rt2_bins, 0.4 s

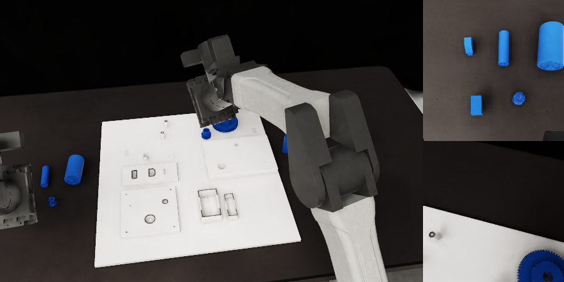R 561 -99 61, 65 18 -74, 26 -97 0, 28. L 362 273 60, 63 4 -77, 6 -100 0, 29. Camera -121 10 706, 69 -12 -71, -16 -99 0

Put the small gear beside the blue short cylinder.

0 133 129 119 127 127 128 159 123 134 126 129 125 132 154
